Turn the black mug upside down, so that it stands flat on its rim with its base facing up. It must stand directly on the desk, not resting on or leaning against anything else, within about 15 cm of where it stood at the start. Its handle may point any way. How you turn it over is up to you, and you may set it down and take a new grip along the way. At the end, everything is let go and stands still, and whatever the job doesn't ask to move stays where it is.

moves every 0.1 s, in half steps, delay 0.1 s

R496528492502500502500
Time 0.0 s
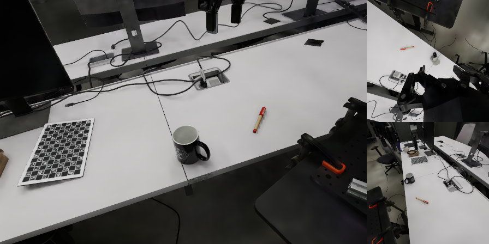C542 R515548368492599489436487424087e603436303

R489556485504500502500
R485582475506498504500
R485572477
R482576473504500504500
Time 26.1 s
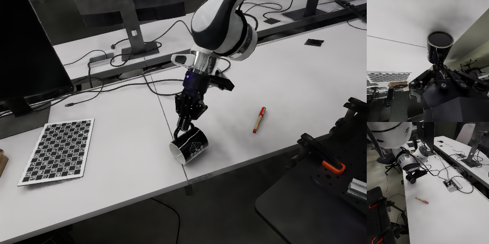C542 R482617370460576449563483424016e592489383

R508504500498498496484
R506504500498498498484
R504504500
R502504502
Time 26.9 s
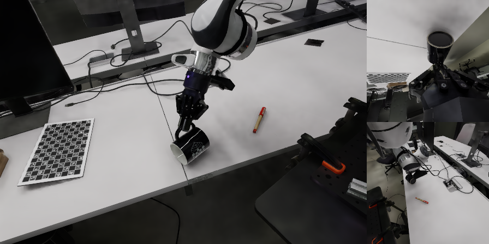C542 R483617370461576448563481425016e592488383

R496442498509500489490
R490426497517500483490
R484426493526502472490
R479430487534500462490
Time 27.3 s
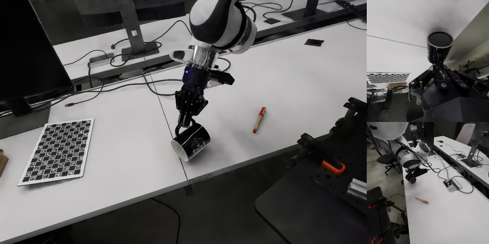C542 R483612371465580451562480424016e588482378

R481448487539500456490
R484462493543500453490
R486474503545500453490
R487482513545500455490
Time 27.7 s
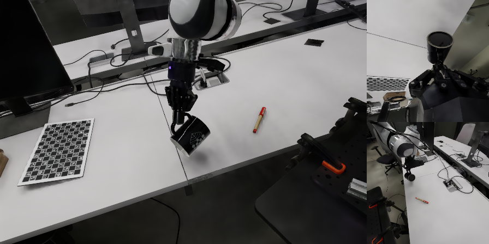C542 R481607367485592465559480422016e574469366

R487490519544502457490
R485498519544502459490
R485506519542502460490
R485514517542502460490
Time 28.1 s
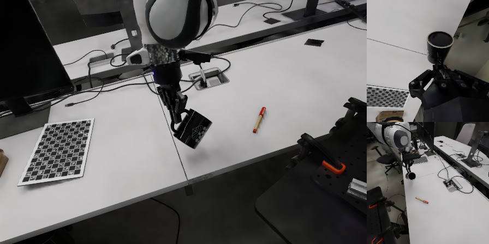C542 R480606368505598482556482419016e562464354

R485520519540502460490
R485528519540500460490
R483538519540500460490
R483550519540500460490
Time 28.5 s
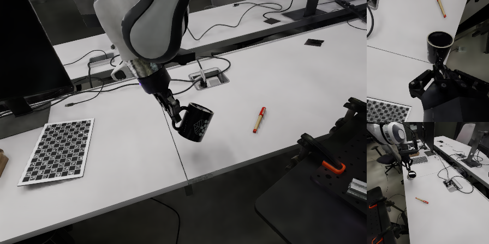C542 R481607370529596503552487416016e550468345

R483558519540500460490
R483564521540500458490
R485568521540500458490
R485572523542498458490
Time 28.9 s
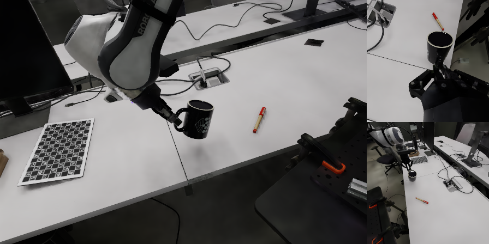C542 R481611372549585519549491413016e539478339

R485580523538498462490
R487586521536498466490
R487586519529498474490
R489582519523498481490
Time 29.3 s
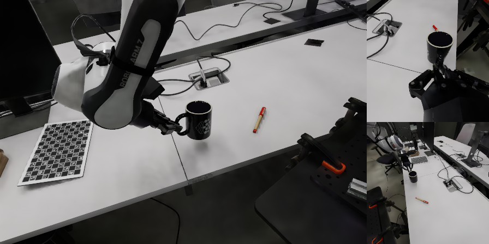C542 R481619373563571531549495413016e529493334

R491572519517498487490
R495552516514498491490
R497544514512498495490
R499538512510498495490
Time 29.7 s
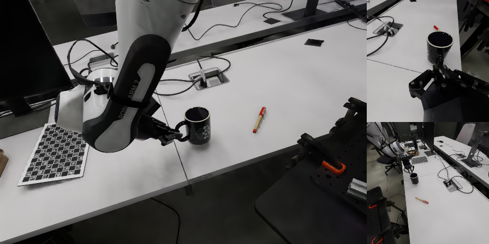C542 R480626374566567534548497412016e526504332

R500538508508498498490
R502540506508498498490
R504542506508496496490
R504544504508496496490
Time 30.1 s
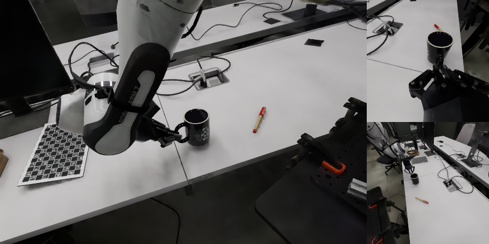C542 R479628375566567534548497412016e525507332

R504540504508496496490
R504534504508496498490
R506528506508496498490
R506522506508496498490
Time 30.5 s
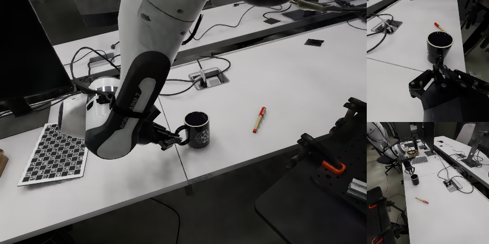C542 R479631374566567534548497412016e525509332

R506522506508496498490
R506522506508496498490
R506522504506498498490
R504516502
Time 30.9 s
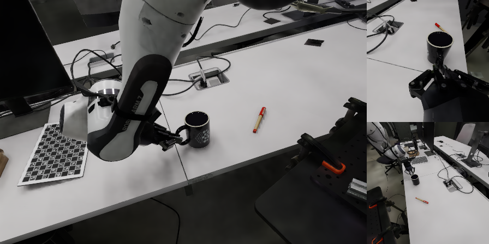C542 R480632375567565536549499413016e525510332

R500510500
R498508500
R498506500
R498506500
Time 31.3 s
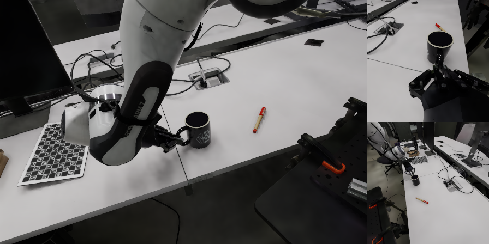C542 R480633375567564538549500413016e524512331

R500506498
R500506498
R500506498
R500506498
R500506498
R500506498
R500506498
R500506498
R500504498
R500504498
R500504498
R500504498
R500504498498500500519
R500504498498500500519
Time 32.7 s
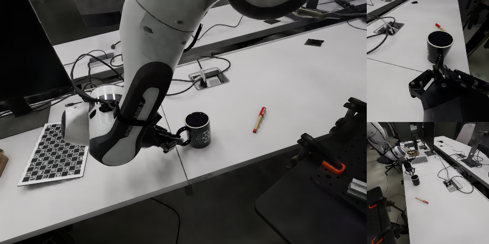C542 R480633375567564537549500413016e524512331

R500504498498500500518
R502498498498500498510
R500492498
R498488496
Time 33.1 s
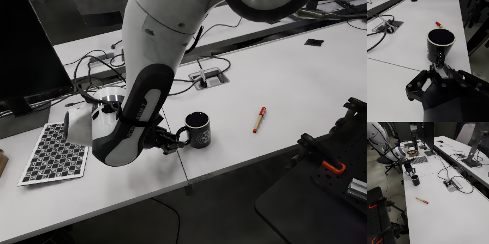C542 R480635375566565537549499413035e524513332

R498488498
R500490498
R502490498
R504490498
